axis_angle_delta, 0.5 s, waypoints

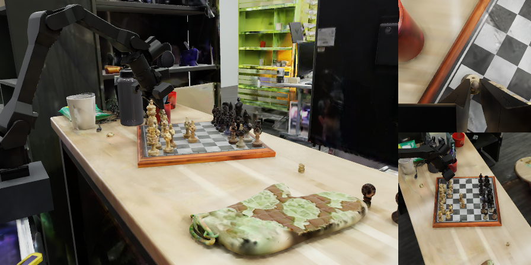R 470 125 96, 45 5 -89, 13 -99 1, 7. Camera -15 -892 324, 51 81 -28, 84 -54 -1

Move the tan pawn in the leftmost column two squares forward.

position: 0.4 -0.1 1.4; rotation: 0.24 -0.97 0.01 0.2; gripper: 0.1
